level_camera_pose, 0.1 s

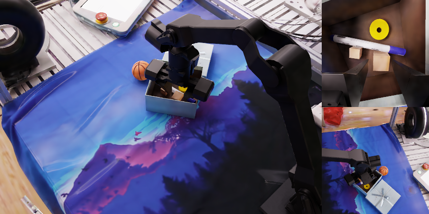R 58 675 550, 3 100 5, 88 0 -47, 45. Camera 711, 1 80 60, 100 -1 0
R514669388503600505588500453045

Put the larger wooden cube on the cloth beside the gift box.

R514670387503600505588500453044
